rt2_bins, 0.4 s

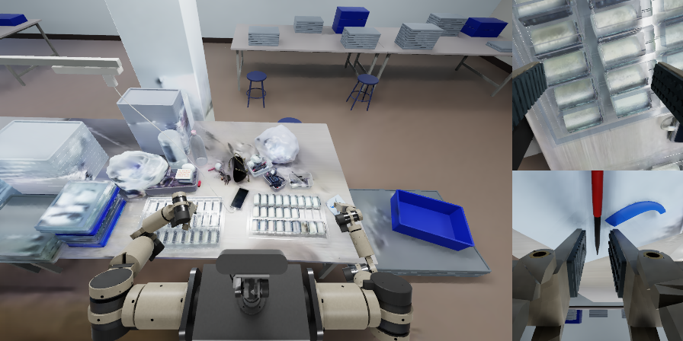R 614 -550 27, 67 -7 -74, 12 99 1, 18. L 425 328 152, 16 7 -98, 97 -22 14, 75. Camera -104 0 1184, 65 -1 -76, 0 -100 2

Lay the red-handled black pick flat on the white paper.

0 121 129 140 128 128 128 194 128 128 128 128 128 128 0
